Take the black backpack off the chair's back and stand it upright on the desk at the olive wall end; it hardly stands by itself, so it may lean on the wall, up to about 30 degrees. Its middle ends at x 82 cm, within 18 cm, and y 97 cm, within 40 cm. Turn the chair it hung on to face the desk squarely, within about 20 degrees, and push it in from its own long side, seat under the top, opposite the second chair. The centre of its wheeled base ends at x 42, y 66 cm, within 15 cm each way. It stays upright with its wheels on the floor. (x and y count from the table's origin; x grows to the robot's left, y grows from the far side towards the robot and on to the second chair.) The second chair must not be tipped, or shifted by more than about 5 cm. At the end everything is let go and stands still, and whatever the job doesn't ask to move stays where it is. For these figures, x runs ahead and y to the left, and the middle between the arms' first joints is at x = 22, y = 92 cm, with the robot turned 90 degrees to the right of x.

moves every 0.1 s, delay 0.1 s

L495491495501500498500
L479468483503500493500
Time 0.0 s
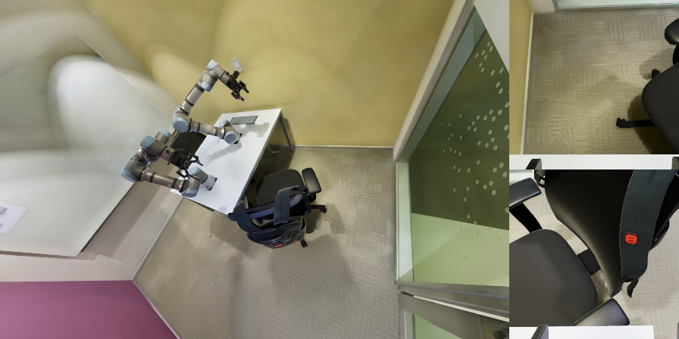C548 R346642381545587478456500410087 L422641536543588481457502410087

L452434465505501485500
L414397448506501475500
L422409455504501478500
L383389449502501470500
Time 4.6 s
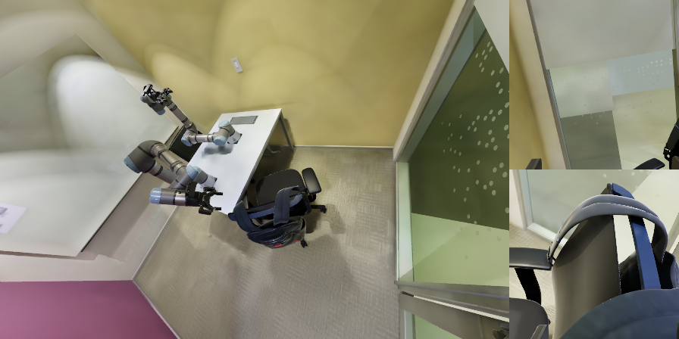C548 R389654324580560502515483403087 L292574532593514465463516409087

R473538412477486481500
R470535426479488483500
R471529442483491487500
R477522458487494490500
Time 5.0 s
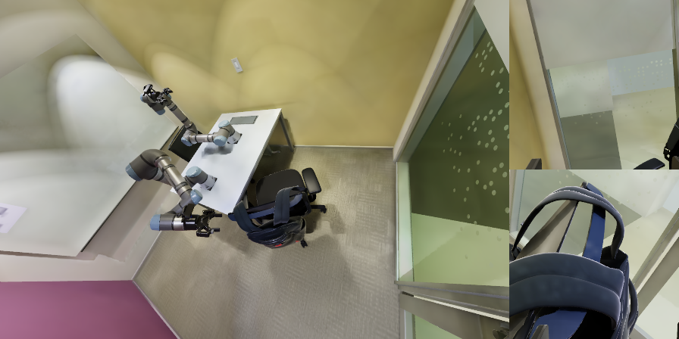C548 R382663303588547502522463410087 L292574532593514465463516409087

R484514474492496494500
R491508485495498496500
R495504492497499498500
R498502496
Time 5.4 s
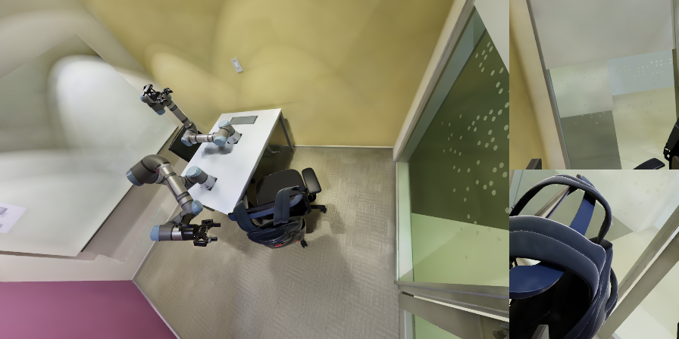C548 R379667297590543502523456413087 L292574532593514465463516409087

R499501498
hold
hold
hold
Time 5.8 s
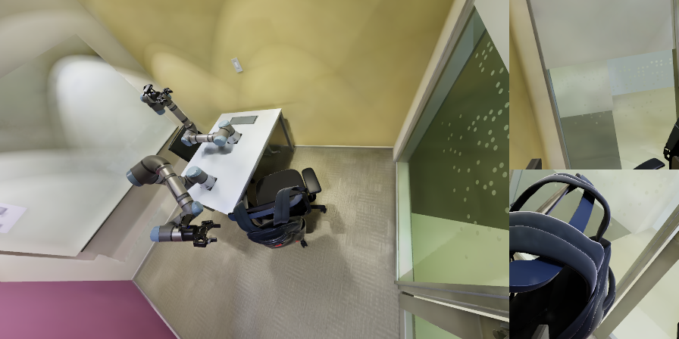C548 R378667297591542502523455414087 L292574532593514465463516409087

hold
hold
R505503501500498497460
R510507502499497493460
R514510503499495490460
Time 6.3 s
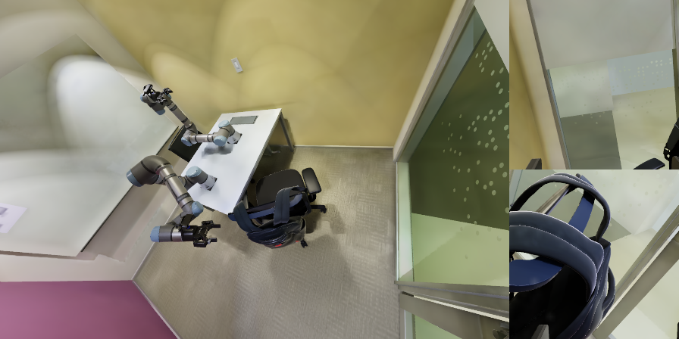C548 R379667297591541502523454414087 L292574532593514465463516409087

R517512503498494488490
R514511503498495490471
R515511504498495489487
R516512504498494489500
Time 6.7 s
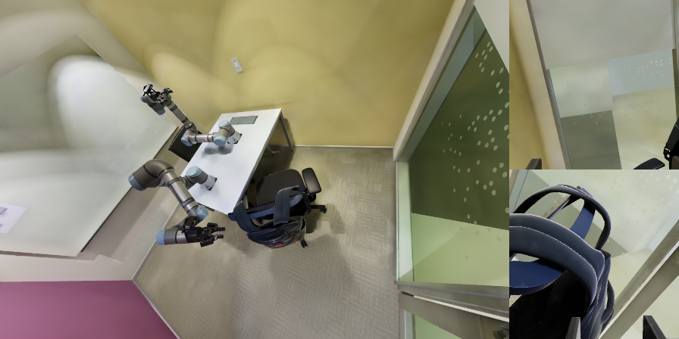C548 R382670297594533506522451416047 L292574532593514465463516409087

R517513504498494488500
R518514505498493487500
R515511504498495489500
R516512504498495489500
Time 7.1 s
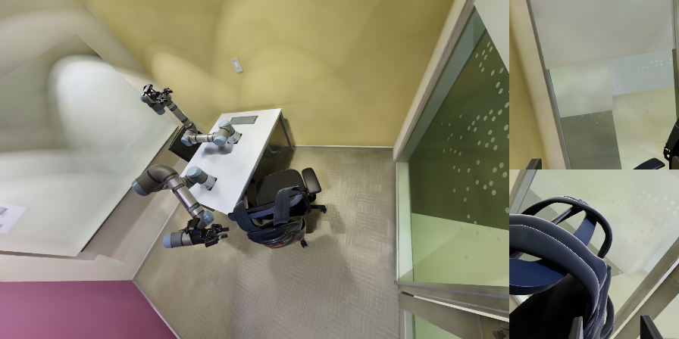C548 R386673298597523510521447418044 L292574532593514465463516409087

R516512504498494488500
R518513505498494487500
R519514505498493486500
R515511505498495489500
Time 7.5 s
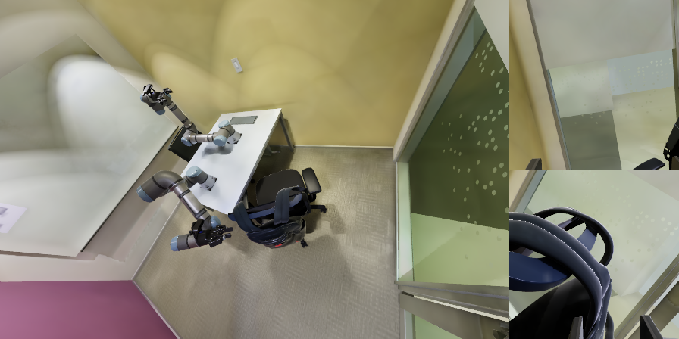C548 R390675298598513514519443420044 L292574532593514465463516409087

R516510505498495491500
R517509505499496493500
R519508505499496493500
R522508505499497494500
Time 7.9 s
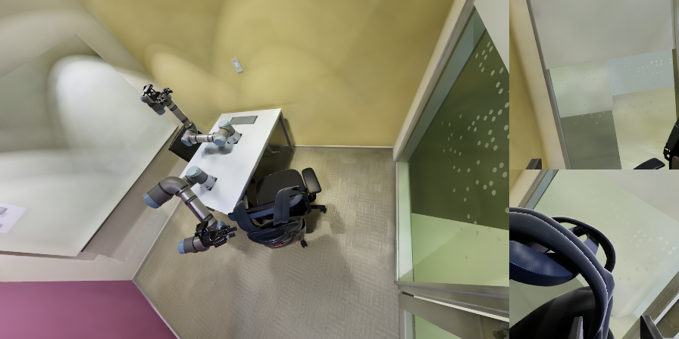C548 R394678299598506517517440422044 L292574532593514465463516409087

R522508505499497494500
R519506505499497495500
R518505504499498496500
R517503504
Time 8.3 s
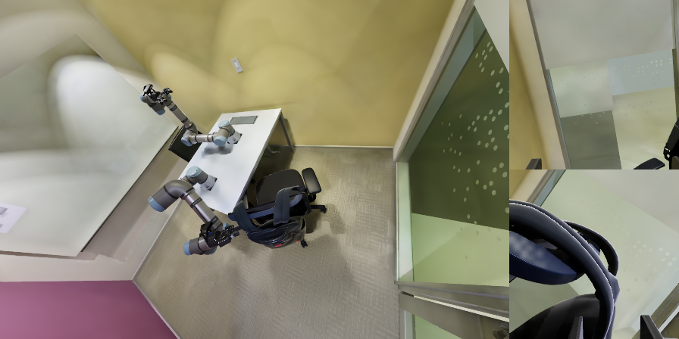C548 R399679300598501520516439423044 L292574532593514465463516409087

R517502504
R517501504
R516501504
R515501503
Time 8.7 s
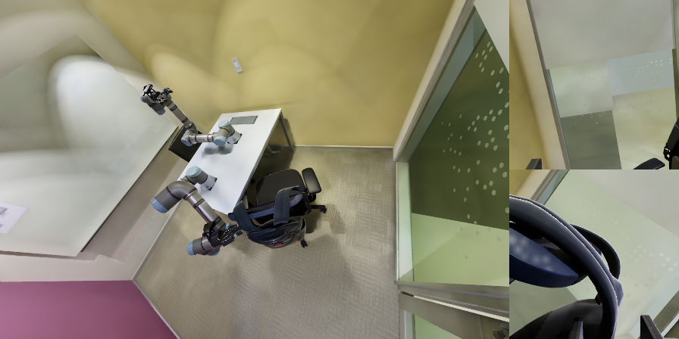C548 R403680301598500521516438423044 L292574532593514465463516409087

R513500503
R512500503
R511500502
R510501502
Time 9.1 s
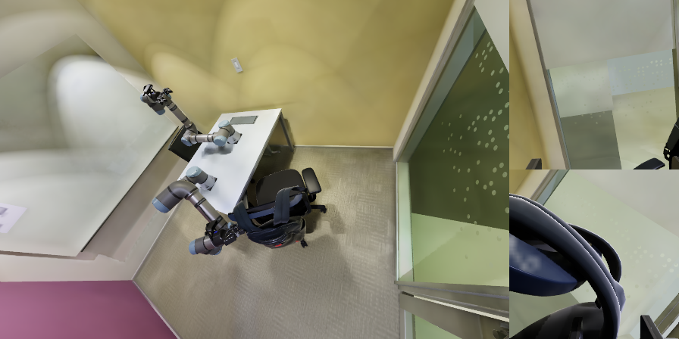C548 R406680302598500521516438423044 L292574532593514465463516409087

R509501502
R509501502
R508501501
R507500501
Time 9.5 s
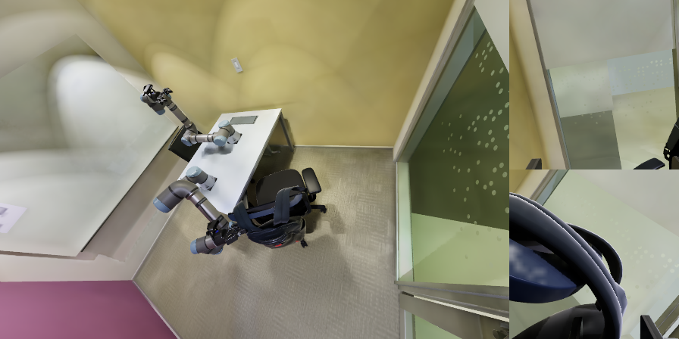C548 R408680302598500521516438423044 L292574532593514465463516409087

R506500501
R506500501
R506500501
R505501501
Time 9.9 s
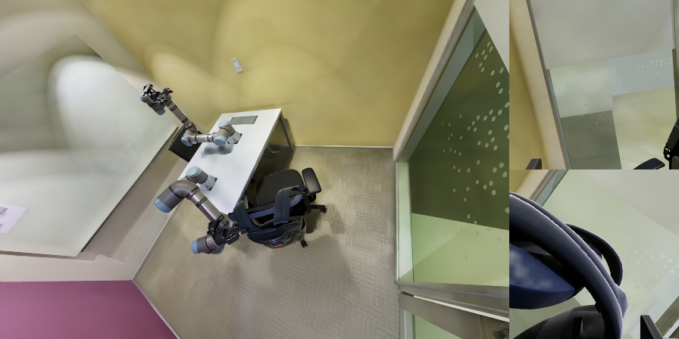C548 R409680303598500521516438423044 L292574532593514465463516409087

R505501501
R505501501
R505501501
R505500501
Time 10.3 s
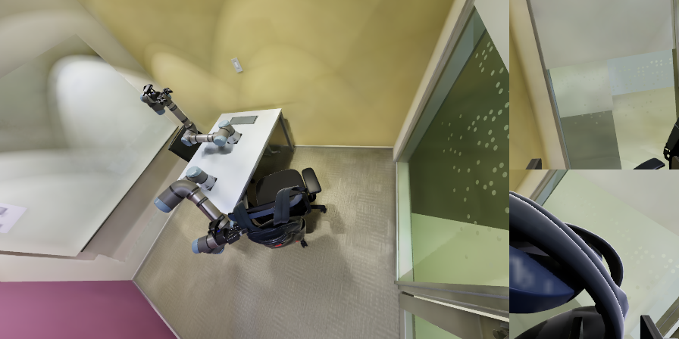C548 R410680303598500521516438423044 L292574532593514465463516409087

R505500501
R505500501
R505500501
R504501501
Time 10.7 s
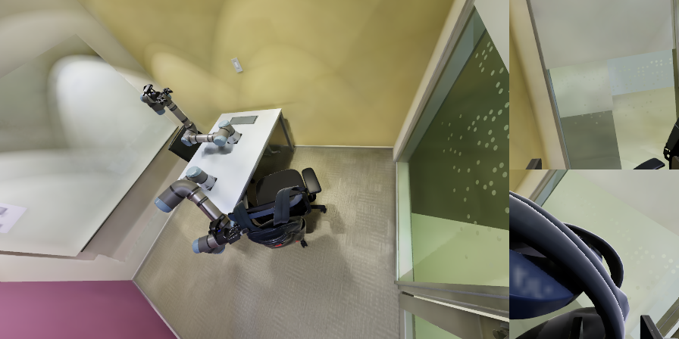C548 R411680303598500521516438423044 L292574532593514465463516409087

R503501500
R502501500
hold
hold
R501500500501500500460
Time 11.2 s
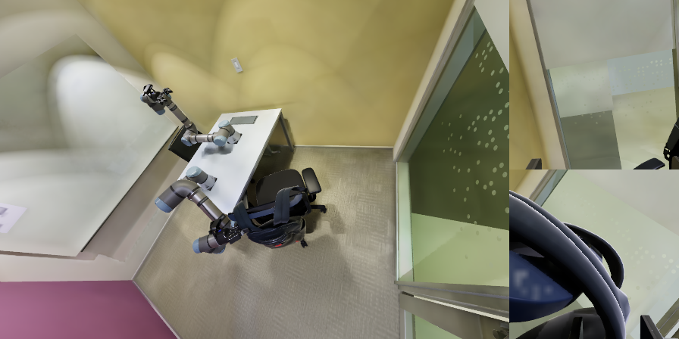C548 R412680303598500521516438423044 L292574532593514465463516409087

R501500500501500500460
R501500500501500500460
hold
R500500500500500500470
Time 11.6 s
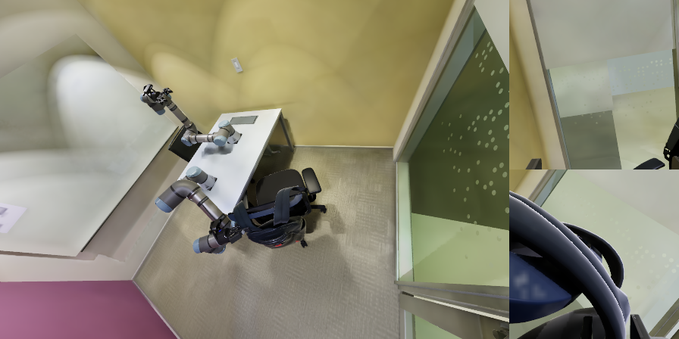C548 R412680303598500520516439423024 L292574532593514465463516409087

R499501501500500500481
R499501501500500500483
R499501501500500500483
R500501501500500500484
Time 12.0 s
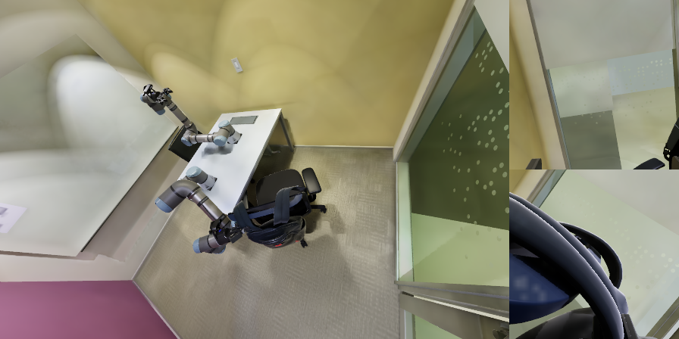C548 R412680303598500520516439423016 L292574532593514465463516409087

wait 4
R500494499
R500488498
R500482497
R500477496
R500472495
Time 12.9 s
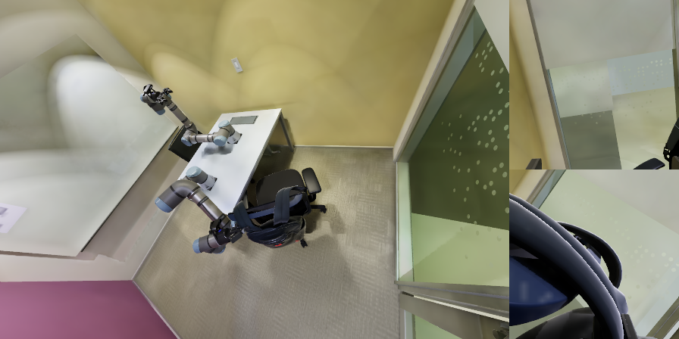C548 R412679303598500520516439422016 L292574532593514465463516409087

R500470494
R500470494
R500470494
R499475495
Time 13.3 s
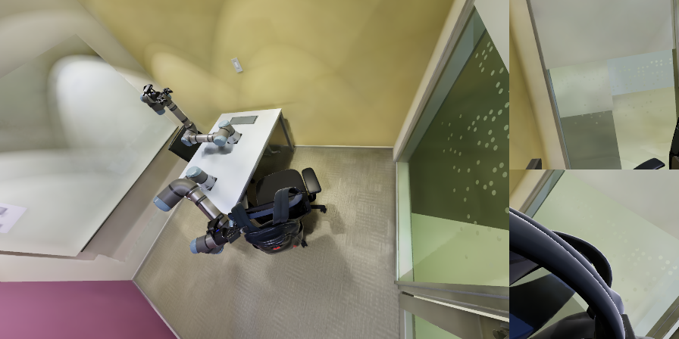C548 R412673301598500520516440422013 L292574532593514465463516409087

R499480497
R499486498
R499489499
R499491499
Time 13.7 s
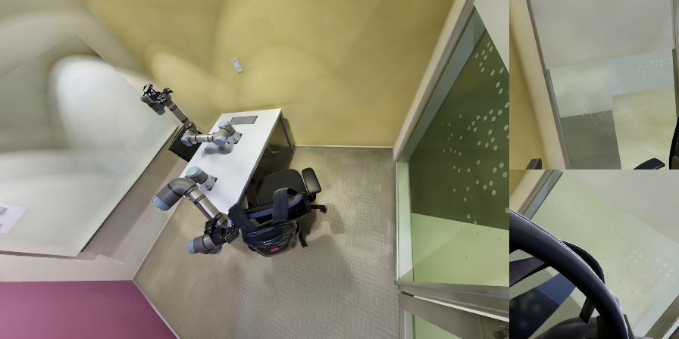C548 R412670301598500520516440422012 L292574532593514465463516409087

R499492499
R499493499
R499495499
R499497499
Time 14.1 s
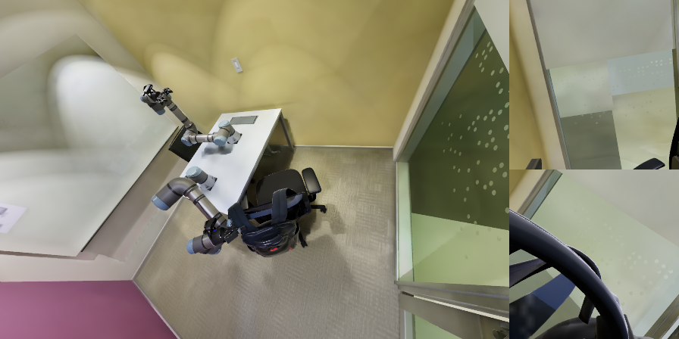C548 R412669301598500520516439422012 L292574532593514465463516409087

hold
hold
hold
hold
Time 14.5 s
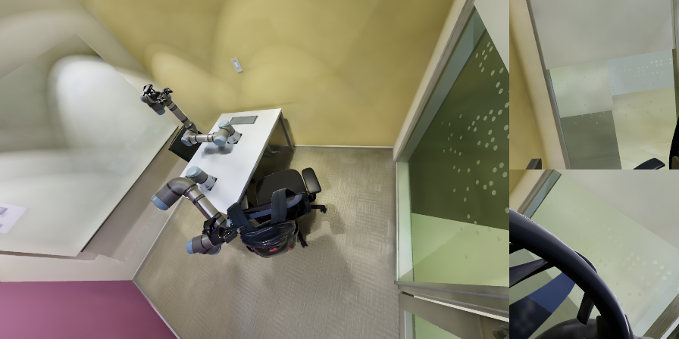C548 R412668301598500520516439423012 L292574532593514465463516409087

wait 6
R501490497
R500459488500503499490
R496411478499507498490
R488353470499512496490
R487367474499511497490
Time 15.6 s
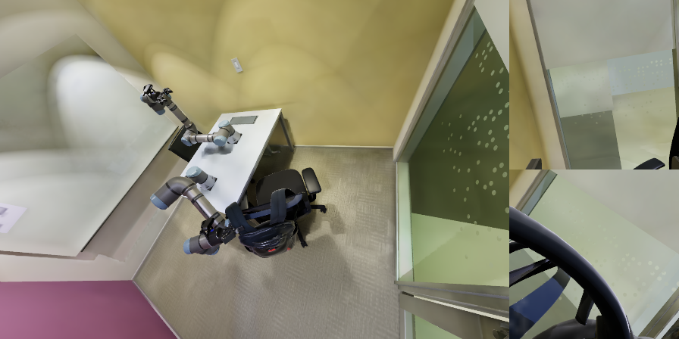C548 R412656297599499517513439422012 L292574532593514465463516409087

R489397482499508497490
R479367485500510496490
R482397490500508497490
R466343494500512495490
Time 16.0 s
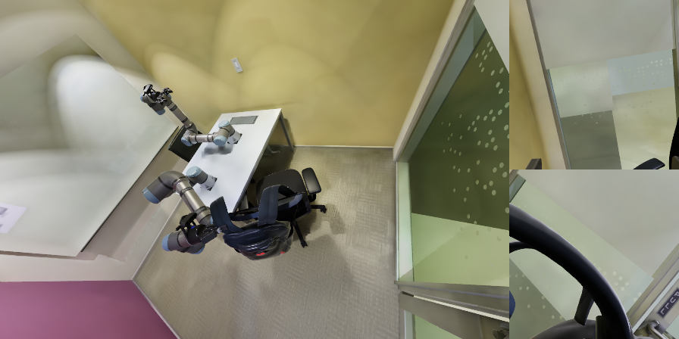C548 R409626292600497509505438422012 L292574532593514465463516409087

R470372498499510496490
R476402500499508497490
R460366509499510495490
R467395509500508496490
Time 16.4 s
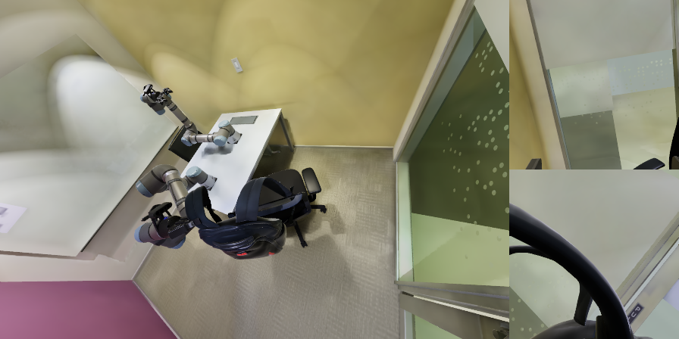C548 R402598291600494501497438422012 L292574532593514465463516409087

R446347521500512494490
R455378520500509495490
R464407517500507496490
R450386529500509495490
